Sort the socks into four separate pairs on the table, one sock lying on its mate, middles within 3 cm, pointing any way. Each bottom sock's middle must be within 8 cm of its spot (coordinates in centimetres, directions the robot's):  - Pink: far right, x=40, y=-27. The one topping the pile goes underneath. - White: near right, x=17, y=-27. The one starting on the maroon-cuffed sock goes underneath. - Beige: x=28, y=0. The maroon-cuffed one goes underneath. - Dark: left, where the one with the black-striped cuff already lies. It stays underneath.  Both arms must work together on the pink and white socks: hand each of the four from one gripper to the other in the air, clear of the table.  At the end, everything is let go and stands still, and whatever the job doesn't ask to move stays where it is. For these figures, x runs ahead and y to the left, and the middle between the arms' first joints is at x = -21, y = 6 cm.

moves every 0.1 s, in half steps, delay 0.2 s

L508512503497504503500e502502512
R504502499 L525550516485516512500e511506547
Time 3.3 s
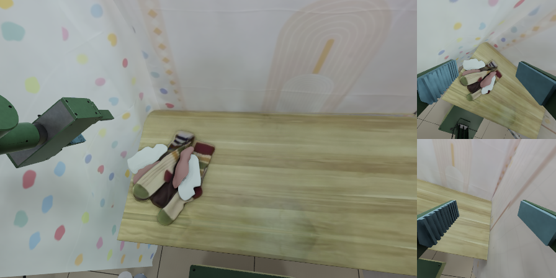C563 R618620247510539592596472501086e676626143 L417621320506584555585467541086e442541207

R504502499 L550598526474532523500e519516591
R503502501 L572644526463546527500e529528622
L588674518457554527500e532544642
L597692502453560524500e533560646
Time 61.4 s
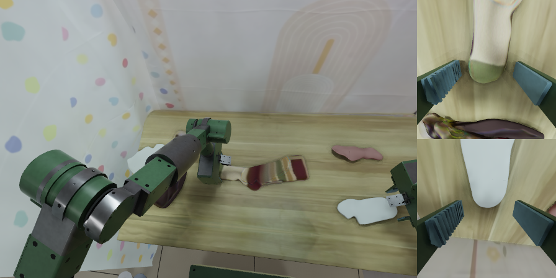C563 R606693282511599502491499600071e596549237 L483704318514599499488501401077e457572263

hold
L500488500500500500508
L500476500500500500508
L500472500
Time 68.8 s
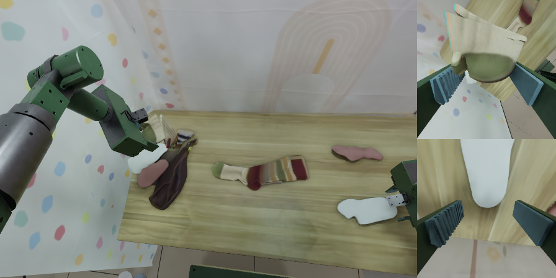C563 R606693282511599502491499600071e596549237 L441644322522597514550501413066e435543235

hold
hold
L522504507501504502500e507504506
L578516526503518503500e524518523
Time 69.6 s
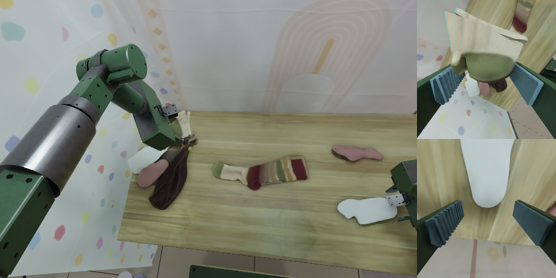C563 R606693282511599502491499600071e596549237 L471650329524596513531505405066e443550243

L807542453500540472500e565580559
L770522434497532469500e556574545
L708504439494522472500e543562535
L623498458495512481500e525538521
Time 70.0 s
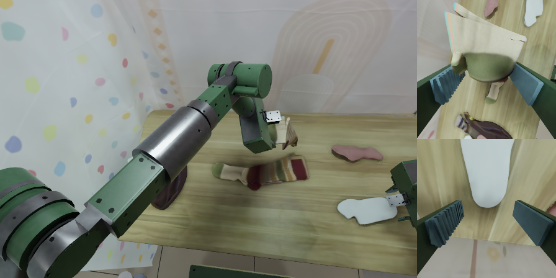C563 R606693282511599502491499600071e596549237 L534657321545589503502503400066e455563254

L545500483497504493500e509514507
L507502497
hold
hold
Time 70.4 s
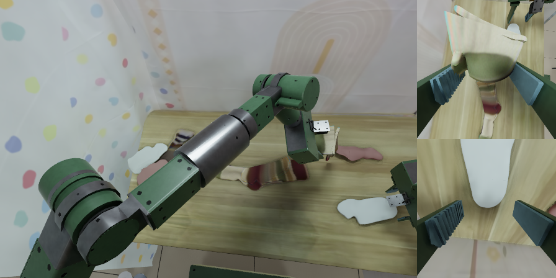C563 R606693282511599502491499600071e596549237 L550657316552585499497501400066e460570258

hold
hold
hold
hold
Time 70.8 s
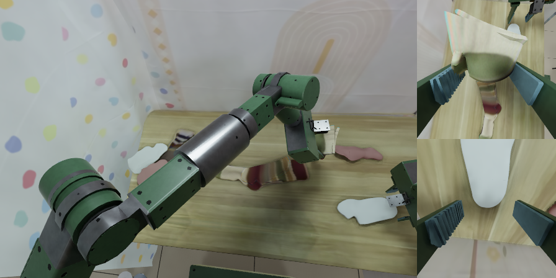C563 R606693282511599502491499600071e596549237 L550657316552585499497501400066e460570258

L482520503501500504500e498498501
L431570511502500512500e491496505
L368622518501502521500e483496513
L316648516502500527500e478496517
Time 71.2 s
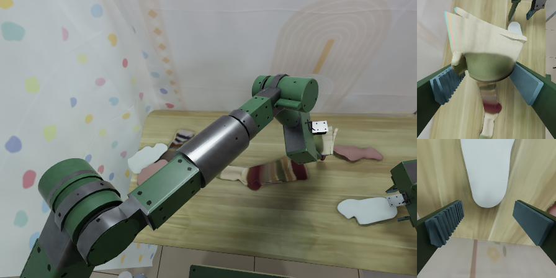C563 R606693282511599502491499600071e596549237 L544663317549587500496502400066e459570258

L294642505500498528500e478496515
L314612493498498524500e482496513
L378568493499496515500e486498509
L452526497500498506500e493498505
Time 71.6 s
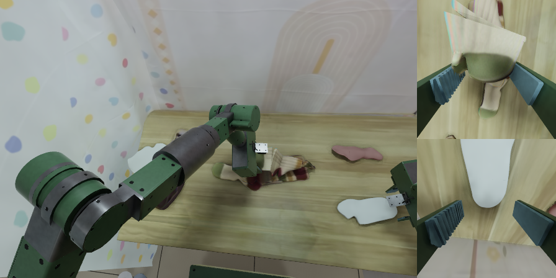C563 R606693282511599502491499600071e596549237 L504693319530595500496501400066e455569261

L491504499
hold
hold
hold
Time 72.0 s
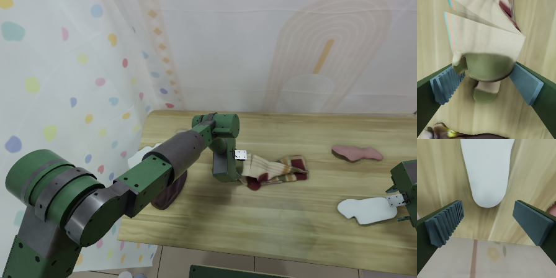C563 R606693282511599502491499600071e596549237 L498696318528596500497501400066e454569262

hold
L492508501499500503500
L484516502500500504500
L481520501500500506500
L480522499500500506500e518512496
L480522499500500506500
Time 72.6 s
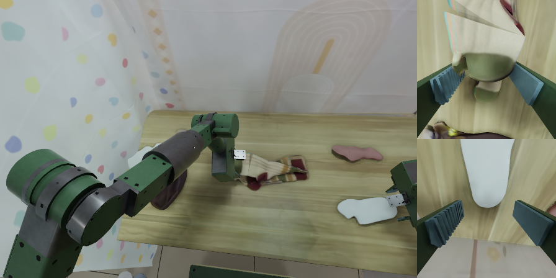C563 R606693282511599502491499600071e596549237 L496697318526597500497501400066e455570262

L487514499
L485512501
L481516501
L478518500
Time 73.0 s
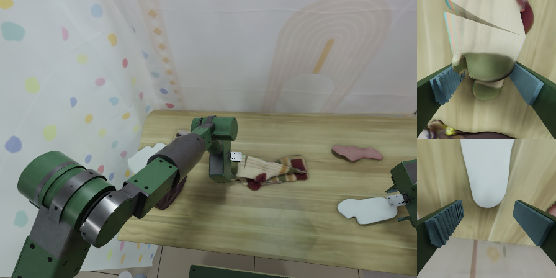C563 R606693282511599502491499600071e596549237 L493701318523597500496501400066e456572262

L485510499
L493504498500500500520
L497502499500500500520
L500500500500500500509
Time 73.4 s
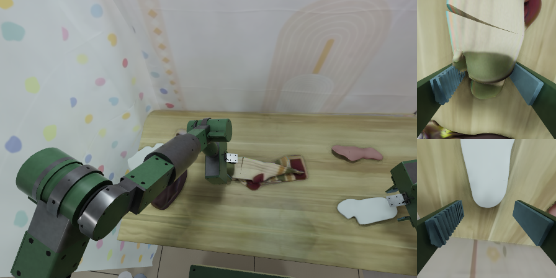C563 R606693282511599502491499600071e596549237 L490703318523597500497501400077e455572264

hold
hold
hold
L500488500
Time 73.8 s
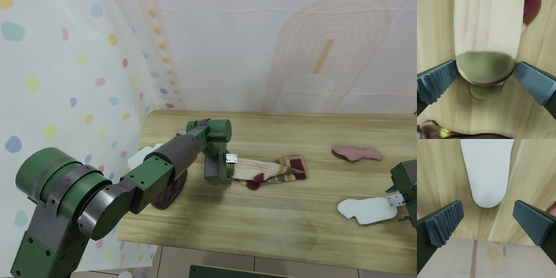C563 R606693282511599502491499600071e596549237 L490703318523597500497501400086e455572263

L500476500
L500472500
L501470502
L499470503
L500472500
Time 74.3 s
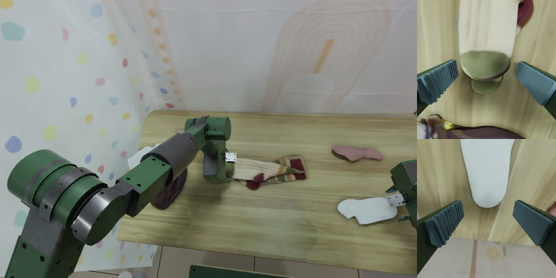C563 R606693282511599502491499600071e596549237 L489699318523597500497501400086e455570262

L500472500
L500470500
L501482502
L501494502
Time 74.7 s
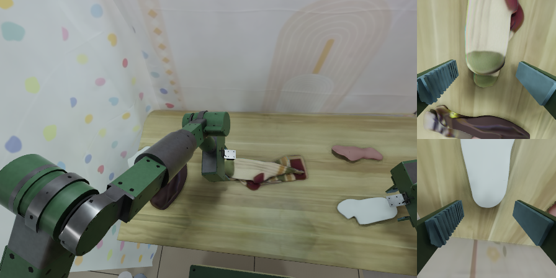C563 R606693282511599502491499600071e596549237 L489693318523597500497501400086e454567260

hold
hold
L479502501501494502500e497496499
L425508505502480510500e495490491
L358512509504460518500e490480485
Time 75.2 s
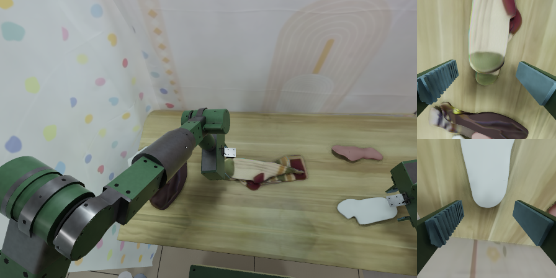C563 R606693282511599502491499600071e596549237 L488692318522597500498501400086e453565258

L305508505507446523500e485474478
L276498490510438526500e484470474
L272486473512434525500e482468470
L293478461512438521500e483472472
